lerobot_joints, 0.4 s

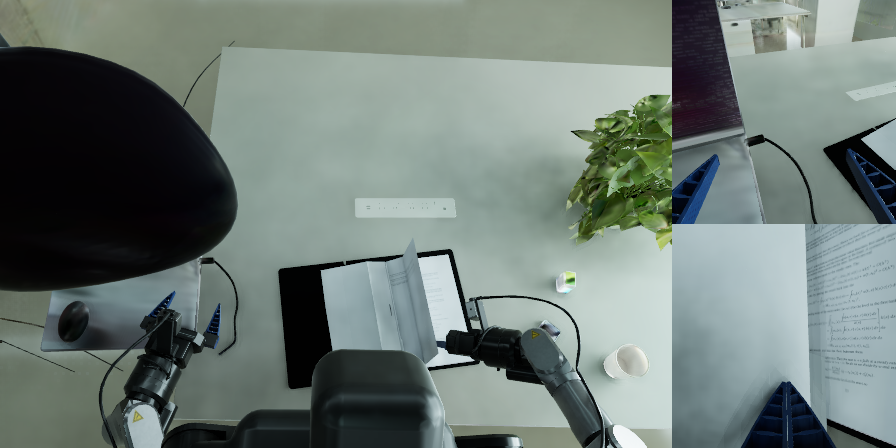R joints -7 -64 27 -87 60 -49 67, 309 -227 78, 23 73 -64, 10 -67 -73, 0. L joints 29 11 28 -132 -98 -45 -34, 342 320 255, 94 -23 -25, -24 -97 -2, 101. Camera -1 25 1364, 44 -1 -90, 2 -100 2
{"right_j1.pos": -6.9, "right_j2.pos": -63.8, "right_j3.pos": 26.9, "right_j4.pos": -86.9, "right_j5.pos": 60.2, "right_j6.pos": -49.2, "right_j7.pos": 67.2, "right_grip.pos": 0, "left_j1.pos": 29.2, "left_j2.pos": 10.6, "left_j3.pos": 28.2, "left_j4.pos": -131.7, "left_j5.pos": -97.8, "left_j6.pos": -45.2, "left_j7.pos": -34.5, "left_grip.pos": 100}

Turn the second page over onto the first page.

{"right_j1.pos": -7.6, "right_j2.pos": -67.3, "right_j3.pos": 31.0, "right_j4.pos": -94.5, "right_j5.pos": 62.9, "right_j6.pos": -42.8, "right_j7.pos": 73.2, "right_grip.pos": 0, "left_j1.pos": 29.2, "left_j2.pos": 10.6, "left_j3.pos": 28.2, "left_j4.pos": -131.7, "left_j5.pos": -97.8, "left_j6.pos": -45.2, "left_j7.pos": -34.5, "left_grip.pos": 100}
